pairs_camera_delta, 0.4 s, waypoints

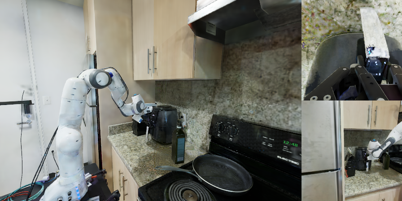R 0 252 1151, 37 86 35, -50 -13 86, 31. Camera 558, 0 -99 -14

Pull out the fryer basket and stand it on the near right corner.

position x=-2 y=+0 z=-2 rotation rx=-1.4 ry=-0.7 rz=+1.1 grip=-31
